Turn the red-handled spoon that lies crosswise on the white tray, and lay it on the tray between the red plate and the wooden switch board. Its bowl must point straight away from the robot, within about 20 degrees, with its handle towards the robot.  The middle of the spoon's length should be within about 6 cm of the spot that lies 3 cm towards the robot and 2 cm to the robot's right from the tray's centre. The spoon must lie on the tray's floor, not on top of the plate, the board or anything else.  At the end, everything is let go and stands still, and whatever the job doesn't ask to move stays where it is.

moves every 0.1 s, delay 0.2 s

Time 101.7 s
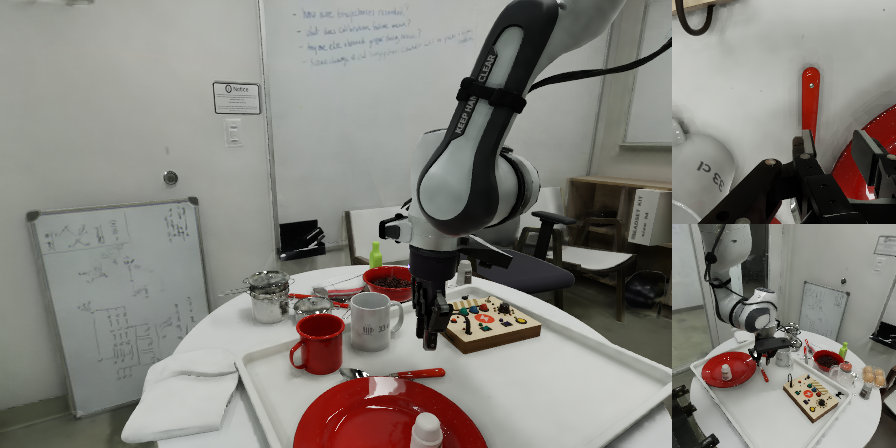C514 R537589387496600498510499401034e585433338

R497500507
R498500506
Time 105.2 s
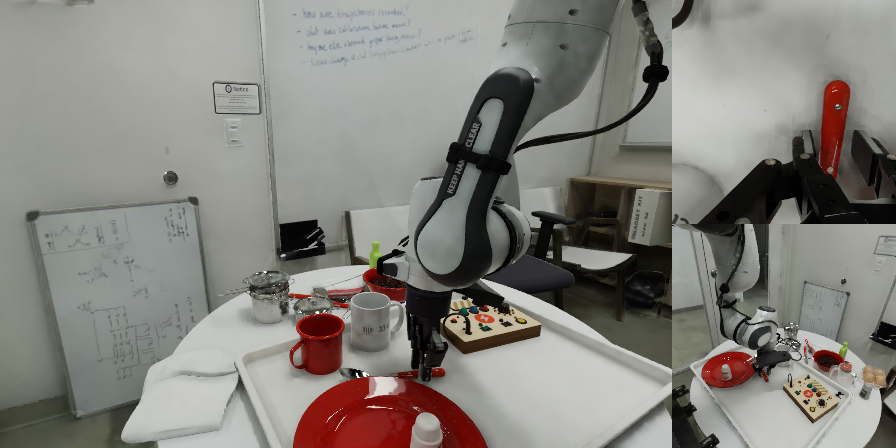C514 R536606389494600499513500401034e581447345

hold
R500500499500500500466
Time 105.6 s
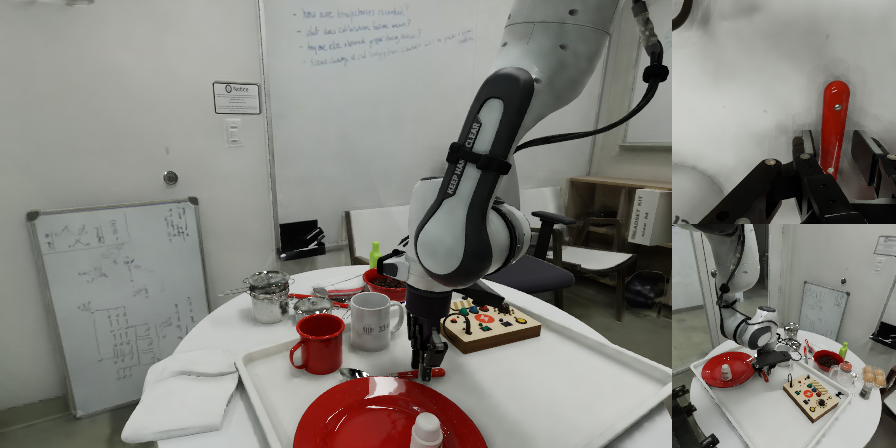C514 R536606389494600499512500401031e581447345

R500500499500500500480
R500499499500500500486
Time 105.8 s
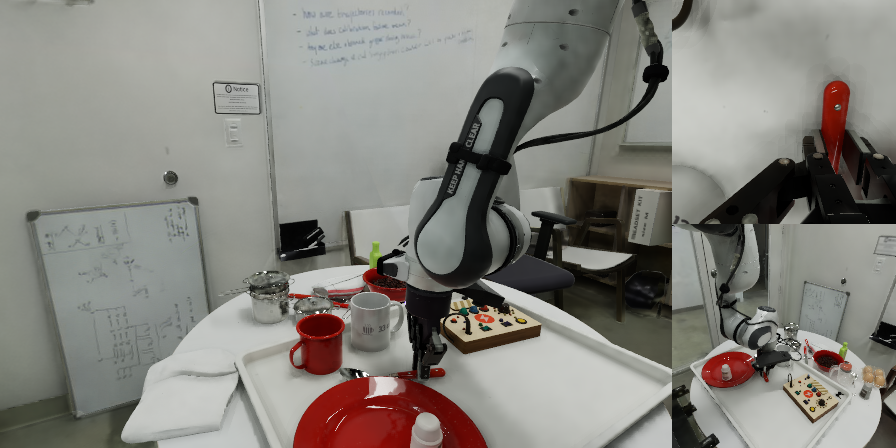C514 R536606389495600499512500401015e581447345

R500499499500500500486
R500499499500500500486
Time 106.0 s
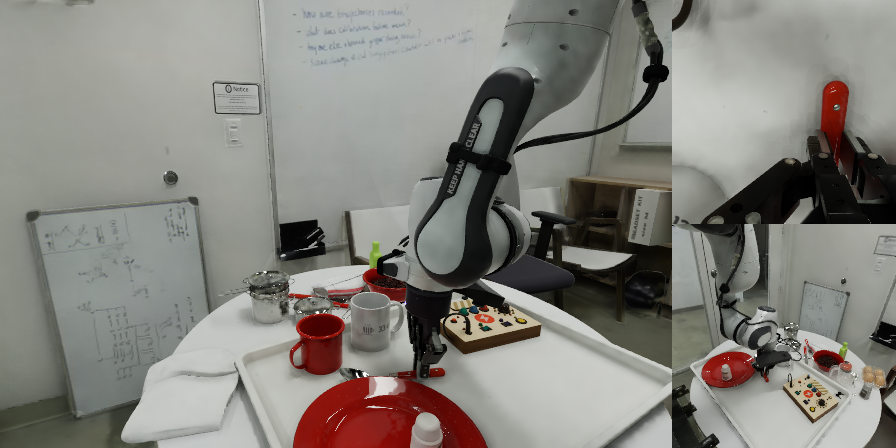C514 R535606389495600499512500401015e581447344

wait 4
R505499499500504500490
R509498499500508500490
R513497498500511500490
R516496497500513500490
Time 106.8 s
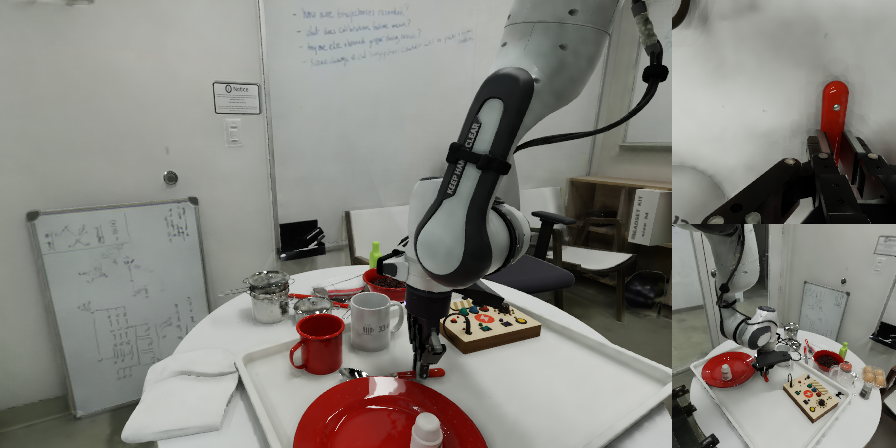C514 R536606389494600499509500400015e581447344

R519487494499513499490
R521478491499513499490
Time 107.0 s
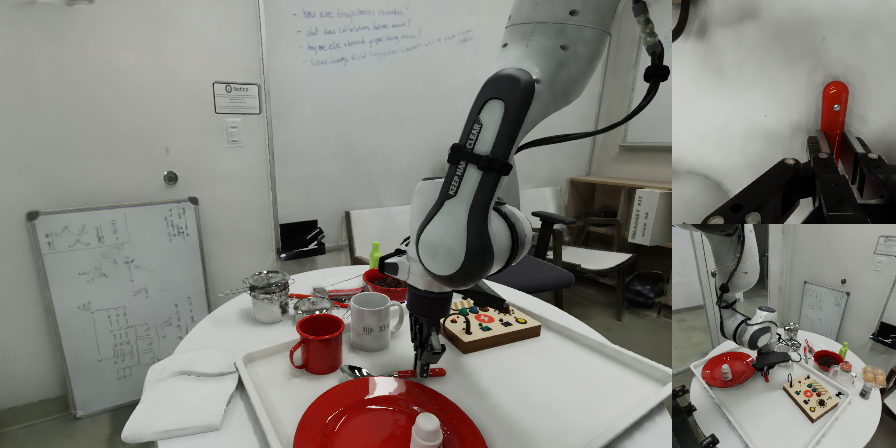C514 R537606390494600500502501400015e581447344

R521465489499513499490
R519452488499512500490
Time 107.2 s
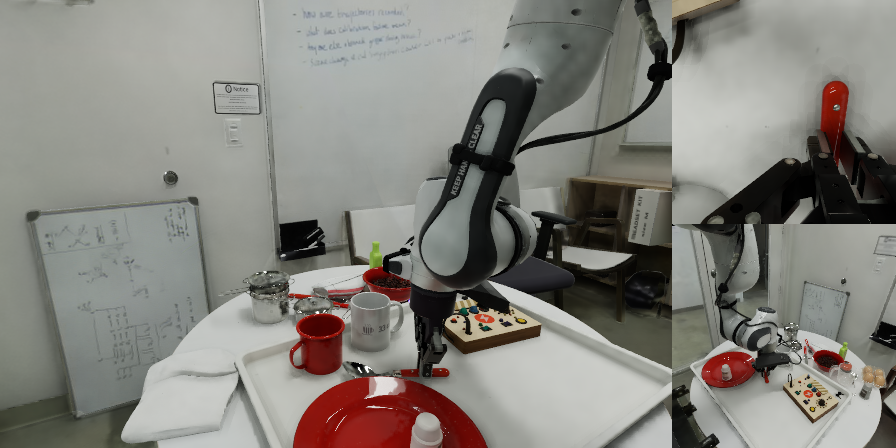C514 R539605390494600500497500400015e582446344

R515458488500508500490
R511468489499505500490
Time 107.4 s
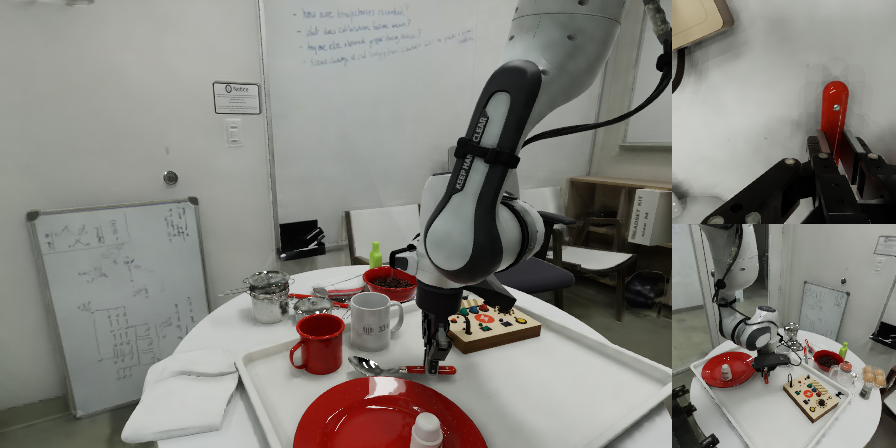C514 R541601389494600501491500400015e583442343

R510480489499503499490
R508489491
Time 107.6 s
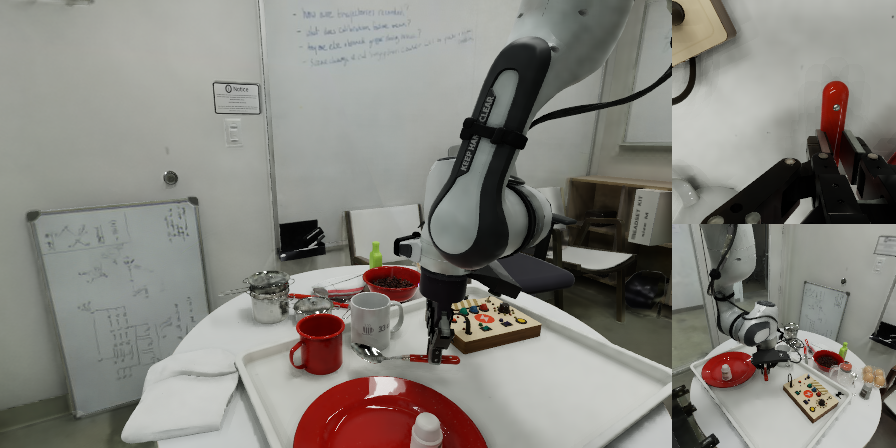C514 R541596389494600502489501401015e584438341

R507493492
R506493493
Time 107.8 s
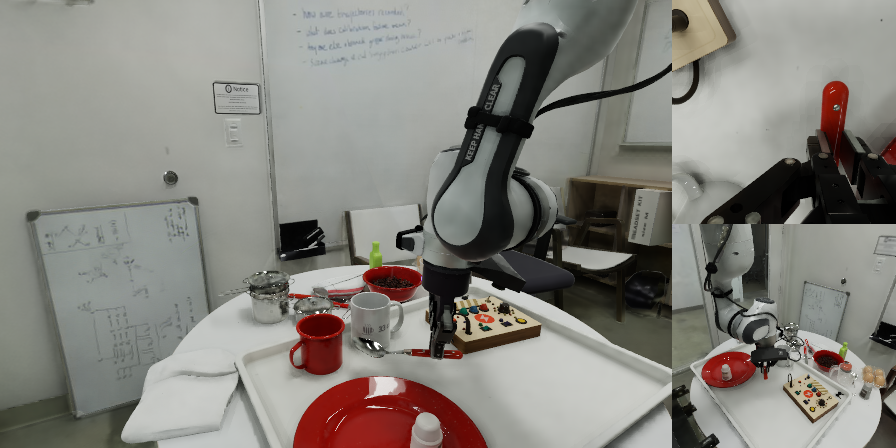C514 R542595388494600502488501401015e584437340

R504493495
R503493497
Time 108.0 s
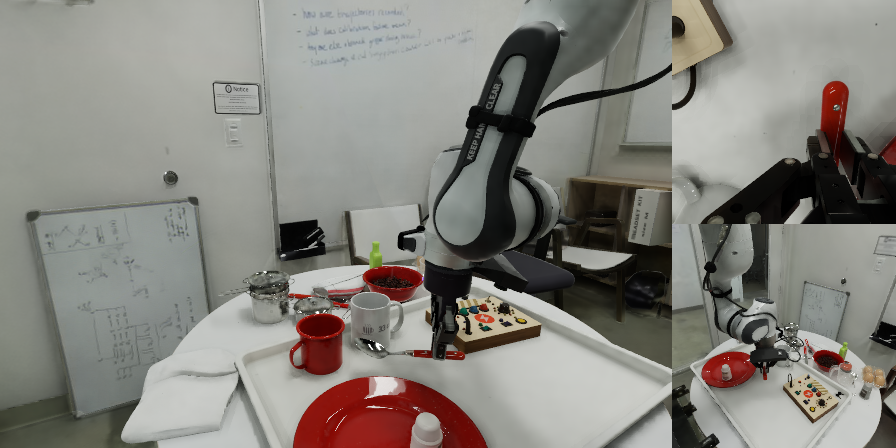C514 R543595387495600501487501401015e584436340

R501495498
R501498499
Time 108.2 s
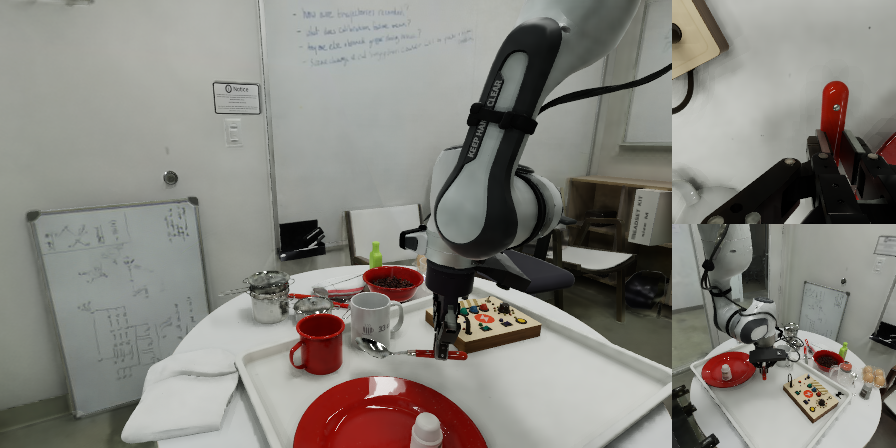C514 R543594387495600501486501401015e584435339

hold
hold
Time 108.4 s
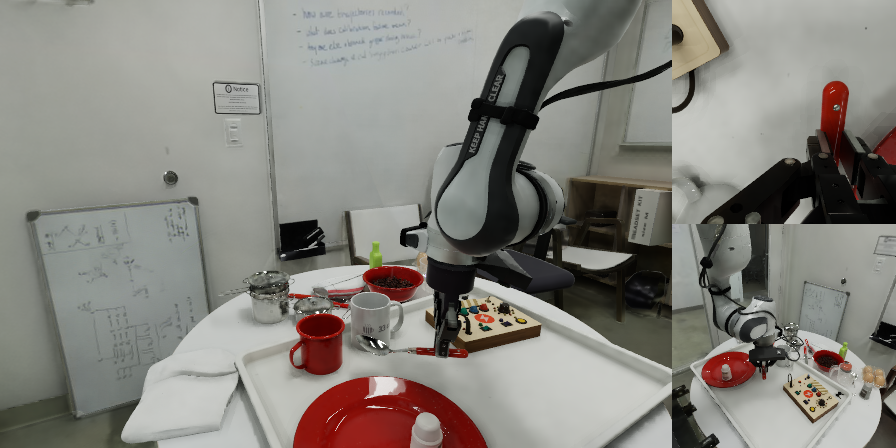C514 R543593387495600501486501401015e584434338

R500502501
R500502501
